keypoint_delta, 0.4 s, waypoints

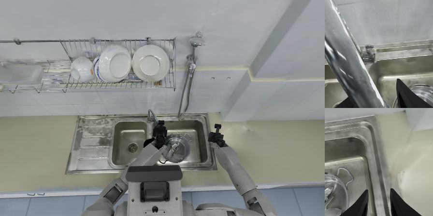R 418 1340 508, 10 77 63, 99 0 -15, 27. L 7 1307 555, -3 55 83, 100 8 -2, 37. Camera 1518, 2 88 48, 100 -2 0

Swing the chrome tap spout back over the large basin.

R499502499495499501504499499 L538499516508497506469494498
